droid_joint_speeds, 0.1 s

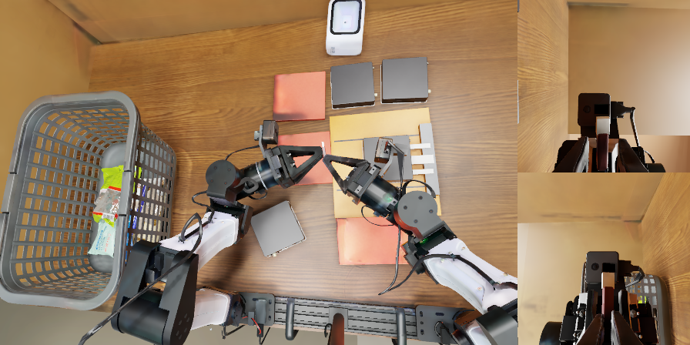R joints 33 91 23 67 -20 91, 309 18 202, 60 80 0, 0 0 -100, 6. L joints -11 95 27 66 57 -88, 324 43 202, 37 -93 0, 1 0 100, 17. Camera 145 -11 858, 21 24 -95, 4 -97 -24

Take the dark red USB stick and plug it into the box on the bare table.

[0.00, 0.00, 0.00, 0.00, 0.00, 0.00, 1.00, -0.06, 0.01, 0.01, 0.01, -0.06, 0.00, 0.84]
